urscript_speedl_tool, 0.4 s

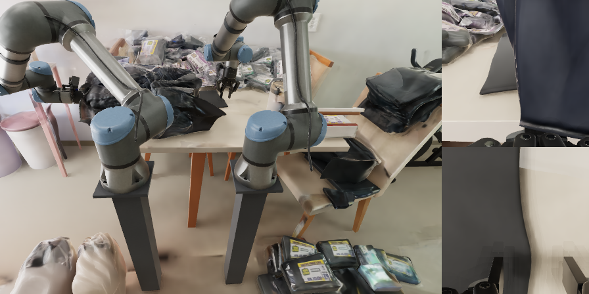R 64 544 1217, -10 99 -4, 94 11 32, 45. L -533 539 1099, 93 13 34, 32 15 -93, 1. Camera 574, 4 60 80, 100 -7 0

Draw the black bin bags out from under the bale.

speedl(in_tool([-0.001, 0.001, 0.010, 0.00, 0.00, 0.00]), a=5) # right
rq_move(126) # right
speedl(in_tool([0.000, 0.000, 0.000, 0.00, 0.00, 0.00]), a=5) # left
rq_move(255) # left
